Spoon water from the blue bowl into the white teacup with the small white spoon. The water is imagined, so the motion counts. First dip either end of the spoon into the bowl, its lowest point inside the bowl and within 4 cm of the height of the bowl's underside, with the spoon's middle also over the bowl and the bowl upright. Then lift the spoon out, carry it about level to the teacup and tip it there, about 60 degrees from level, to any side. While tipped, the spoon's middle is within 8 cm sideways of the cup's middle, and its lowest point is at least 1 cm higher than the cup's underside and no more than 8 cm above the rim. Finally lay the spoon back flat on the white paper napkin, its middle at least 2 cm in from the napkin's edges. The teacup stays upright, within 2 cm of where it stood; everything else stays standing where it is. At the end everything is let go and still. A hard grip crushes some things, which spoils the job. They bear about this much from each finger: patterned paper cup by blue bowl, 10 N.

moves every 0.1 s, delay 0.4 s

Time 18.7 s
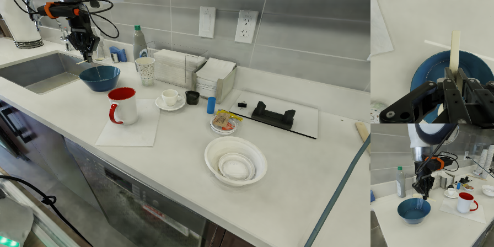C539 R404567432498599486404502527012e403455330

hold
R503499500
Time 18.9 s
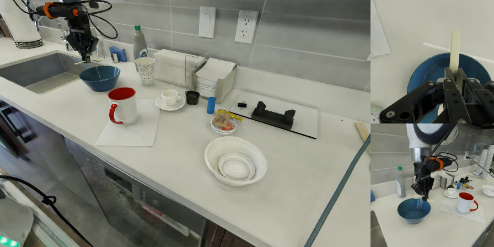C539 R402567431497599485404501528012e403455330

R503498499
R501499499
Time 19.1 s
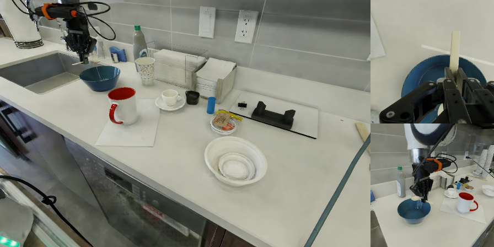C539 R400568431495599484404500528012e403456331

hold
R499499498
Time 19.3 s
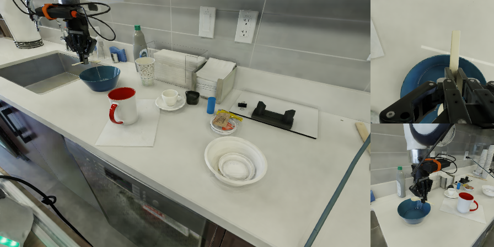C539 R400568432495598483404500528012e403456332

R500499498
R500499498
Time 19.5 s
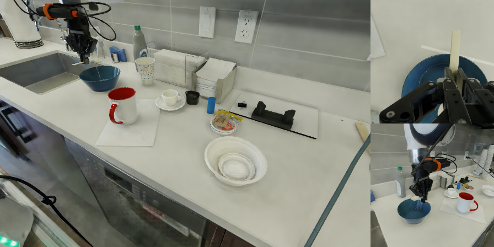C539 R401568432495598483404500529012e403456332

R501499498
R501499498
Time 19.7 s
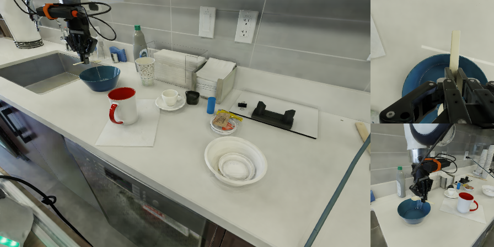C539 R401568432495598483404500529012e403456332

R500499498
R500499498
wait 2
R500500498
R500501498
R500501498
hold
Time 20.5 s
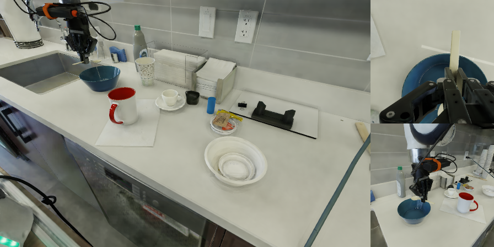C539 R401568432495599484404500529012e403456332

hold
hold
hold
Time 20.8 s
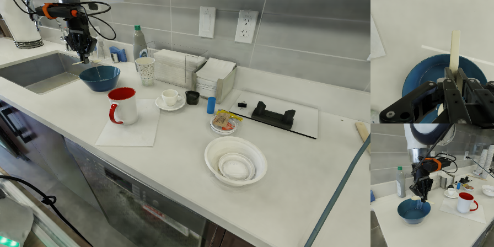C539 R401568432495598483404500529012e403456332

hold
R500507502497500501490
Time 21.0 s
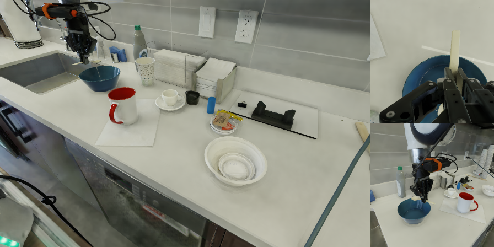C539 R400568431495598483404500529012e403456332

R501513503493500502490
R501526506486500504490
R503537511481500506490
R504544518480500507490
R505548523480500507490
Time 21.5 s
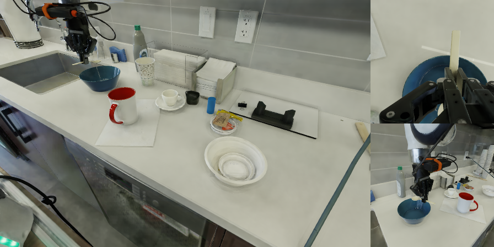C539 R400568431495598482404500528012e403456332

R506544526484500505490
R506537528489501504490
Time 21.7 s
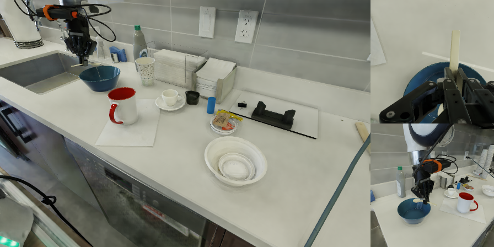C539 R400570429494597476404501528012e403458335

R506524528497501502490
R506513527503501500490
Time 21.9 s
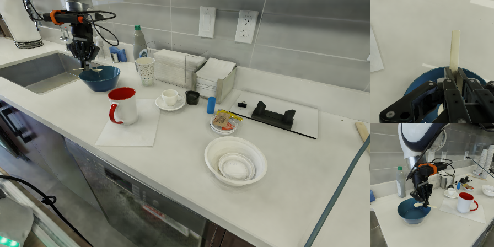C539 R400576429491594467404501528012e404463342

R505502522508501498490
R505496518512501497490
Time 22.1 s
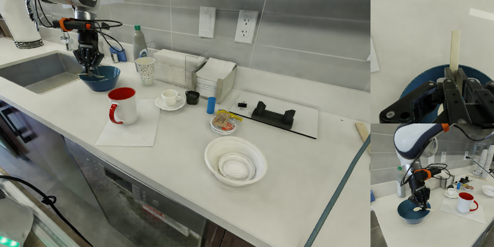C539 R401582431489591460404501528012e405470349

R504492513516501495490
R504489506519500494490
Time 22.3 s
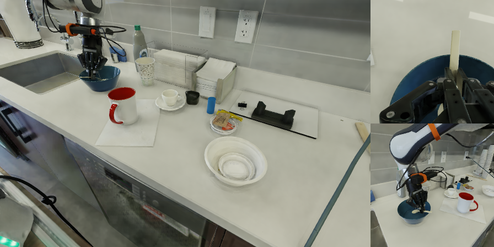C539 R401586434488590458404500528012e406475353

R503482498522500492490
R503474493524500491490
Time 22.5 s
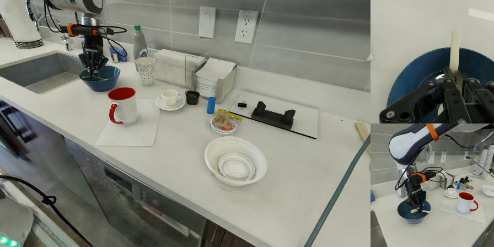C539 R402586437488591461404500528012e406475353

R505465487524500490490
R506458482523501490490
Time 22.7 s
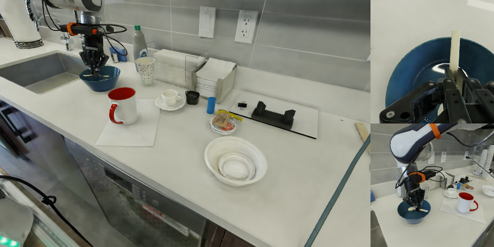C539 R402585440489594468404498528012e405473351

R514459477520502490490
R522463474517502491490
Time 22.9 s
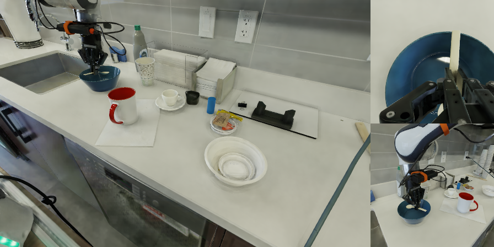C539 R402583441491597479404497528012e405467346

R532474471513502493490
R539483471510502495490
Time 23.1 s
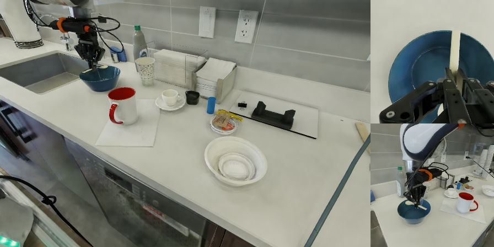C539 R401578441494599490404497527012e403461339

R545492471506501496490
R548498473504500496490
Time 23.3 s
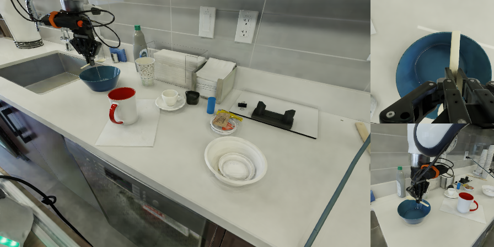C539 R403571439497600500404498527012e403455330

R548500475503500497490
R547501477503500497490
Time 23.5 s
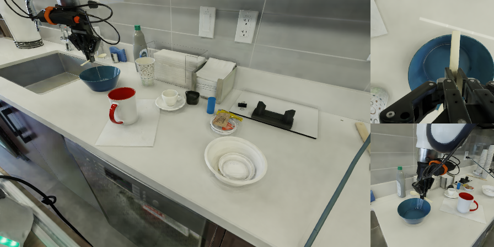C539 R407567435500600506404498529012e402451323

R546500478502499498490
R545499479502499498490
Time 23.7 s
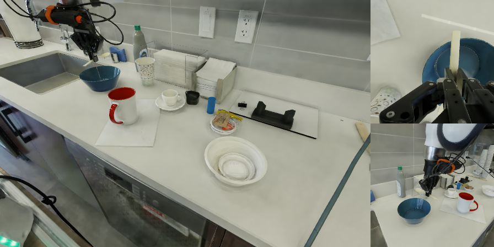C539 R413565430501600508405498530012e403449318

R544499479
R544499480
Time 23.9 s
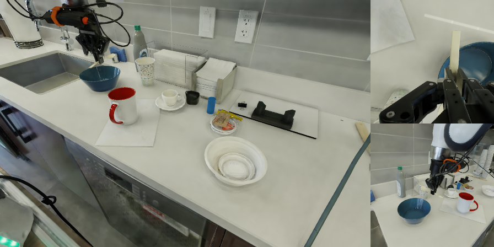C539 R420565426501600508405499531012e404448314

R543499480
R543499480503500499490
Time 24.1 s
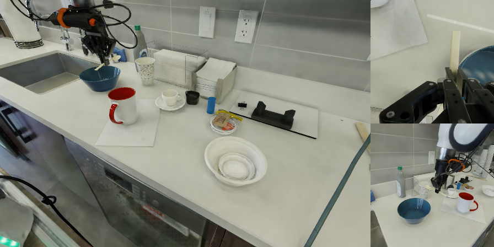C539 R426566422502600508405499531012e405448312

R544499480
R543498480
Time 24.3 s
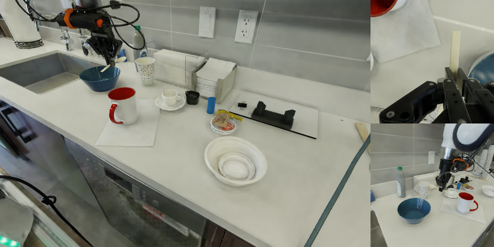C539 R433566419502600508405500531012e405447310

R544499480502501499490
R544500481
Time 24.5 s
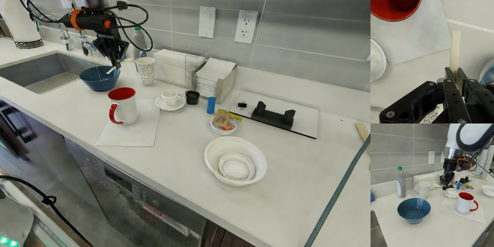C539 R439566415502600508405500531012e406447308

R543501481
R543504482
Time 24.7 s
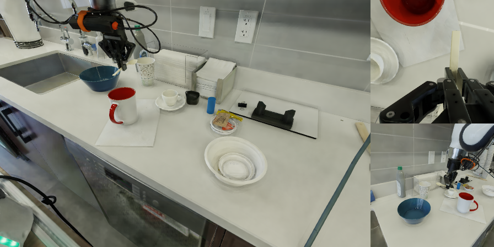C539 R446566411502600508405500531012e407446307

R544506482
R543510483
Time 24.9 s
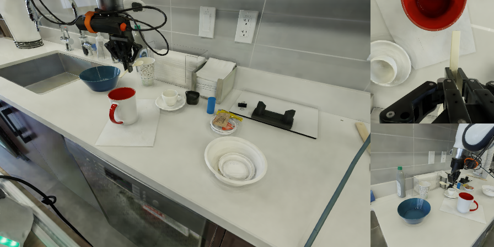C539 R452566407502600508405500532012e408446305

R541512485
R533512491
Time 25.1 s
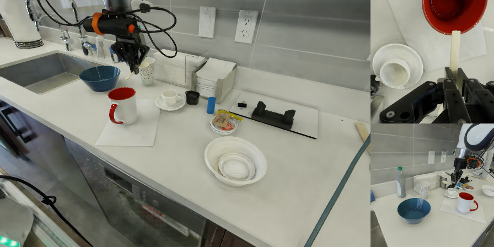C539 R458566404502600508405500532012e409446305

R529513494502500499490
R525513497
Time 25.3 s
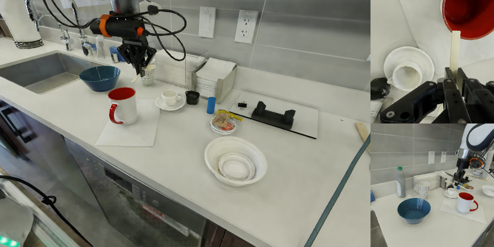C539 R464567400502600508405499532012e409446304

R523513498
R522511499
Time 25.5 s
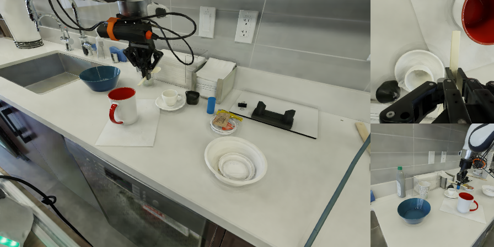C539 R470568396502600509405499532012e410446304

R520510501502500501490
R518508502502500503490
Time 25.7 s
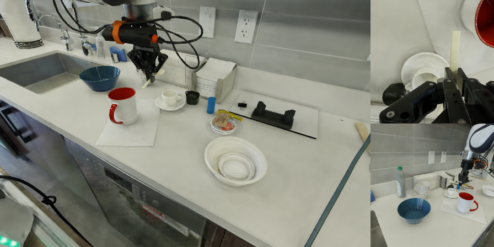C539 R473569395502600509405499532012e411447304

R518507503502500504490
R518506504502500504490
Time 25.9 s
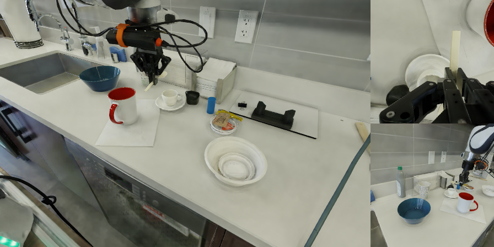C539 R475571393501600509405498533012e412447305

R516504505502500510490
R513502506503500516490
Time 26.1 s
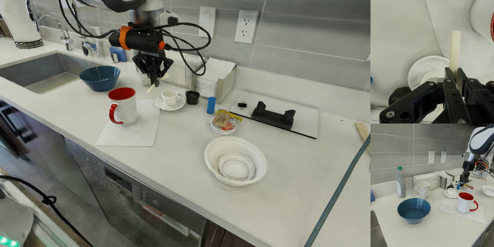C539 R476572392500600510406497533012e413447306

R512500506504500522490
R513500507505500524490
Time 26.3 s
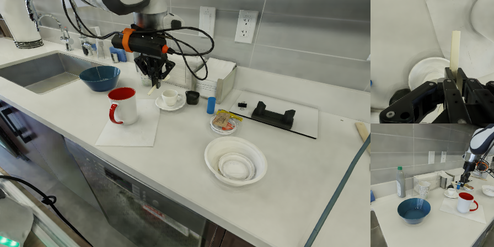C539 R477573391498599511406494533012e413447306

R514501508505500526490
R513502509505500526490
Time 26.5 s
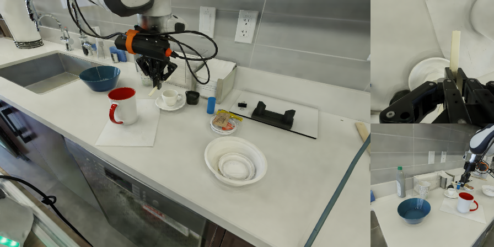C539 R478573391493599513406489533012e414448307

R513503510505500527490
R513504510505500527490
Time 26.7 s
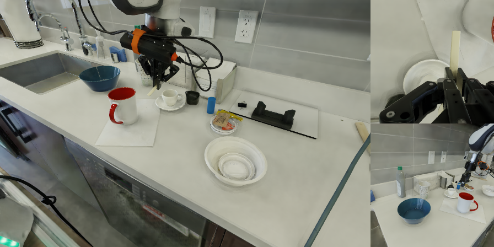C539 R477572391481597516409477533012e416448309

R513505509505500527490
R513506508505501527490
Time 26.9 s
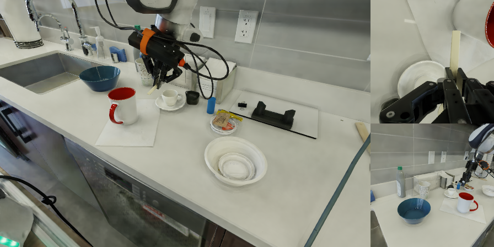C539 R478572390468593519413464533012e419450311

R513506508505501527490
R513507507505501528490
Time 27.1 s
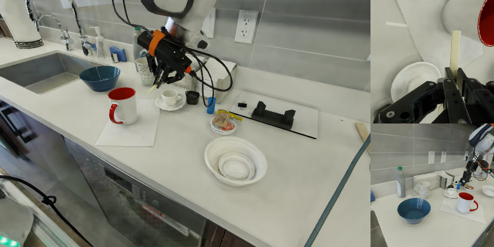C539 R477571391456587523419451532012e424452315

R512507507504501525490
R512508507503501523490
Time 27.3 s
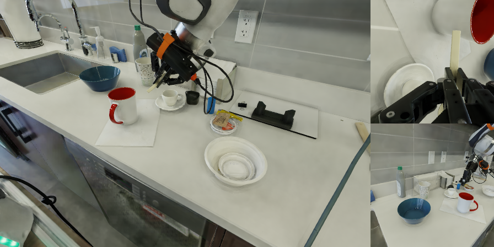C539 R477570391445579526427439531012e429455318

R510508507502500515490
R509507507501499509490
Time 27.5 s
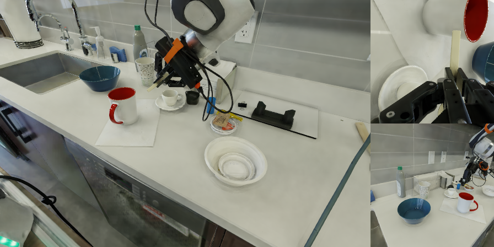C539 R478570391435570529436429529012e434459321

R508506506500498504490
R506503505499499503490
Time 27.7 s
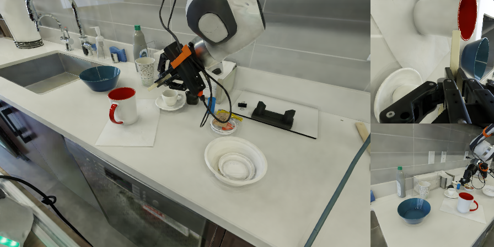C539 R478570391427560532446420528012e440463323

R506503504
R506504503
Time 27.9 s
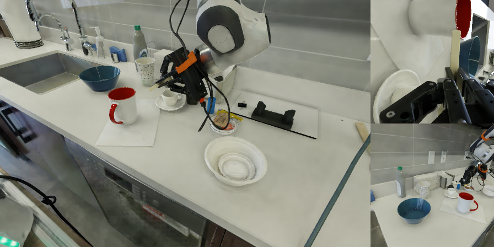C539 R479571392423554533453416527012e443467325

R506505502
R504505501
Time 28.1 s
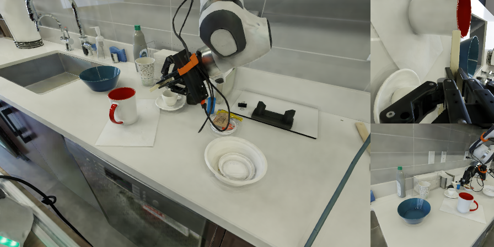C539 R479571392422553533454415526012e445468326

R502503500
hold
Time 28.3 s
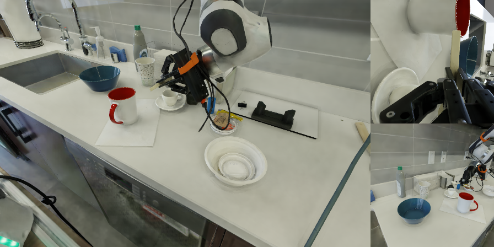C539 R479571393422553533454415526012e445468326

hold
R499498499
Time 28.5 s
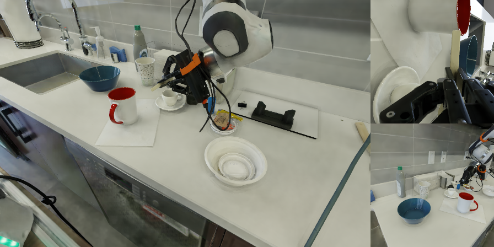C539 R480571393421552533455415526012e446470326

R499498499
R499499498
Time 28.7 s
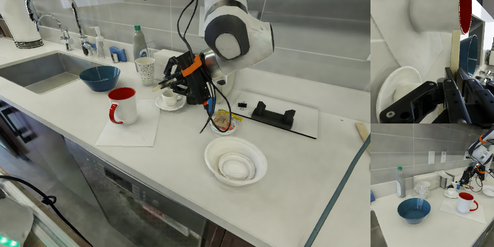C539 R481572393421551533456414527012e447471326

R499499498
R499499498
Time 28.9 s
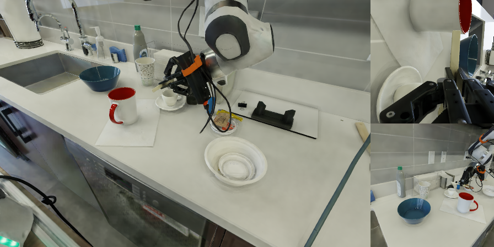C539 R481572393421551533456414527012e447471326

R499499498
R499499498
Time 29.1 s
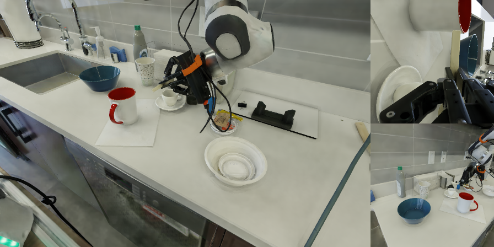C539 R481572393421551532456415527012e447471326

R499499498
R499499498
R498499498
R498500498
R498500498
R498501499
R498501499
R498501499
hold
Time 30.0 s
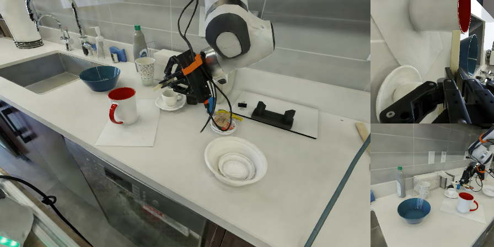C539 R481572393421552532455415527012e447471326

hold
hold
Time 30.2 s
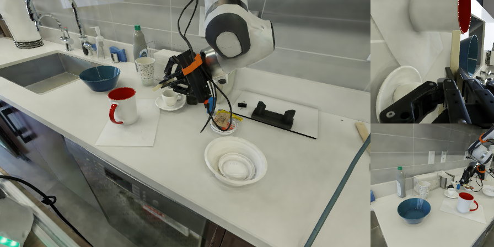C539 R481572393421552532455415527012e447471326

hold
hold
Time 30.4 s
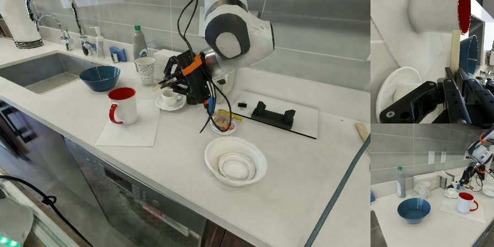C539 R481572393421552532456415527012e447470326

hold
R501502501499499495490
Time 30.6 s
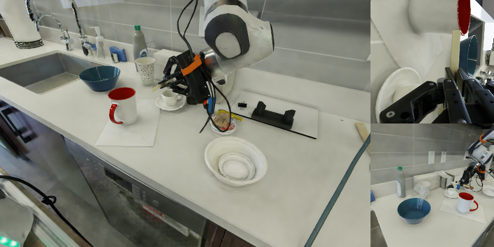C539 R480572393421551532456415527012e447470326

R501502501498498490490
R501503501497498482490
R501502501496498477490
R499501500495498473490
R498500499494498472490
